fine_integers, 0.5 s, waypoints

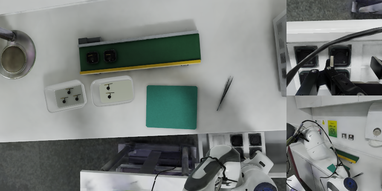R 267 -431 -100, 0 1 -100, -5 100 1, 68. Camera 549 -210 917, -1 17 -99, 0 -99 -17
26701,-43067,-9981,761,-31370,-176,6795

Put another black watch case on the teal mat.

27690,-44839,-13678,1174,-31377,-33,6793
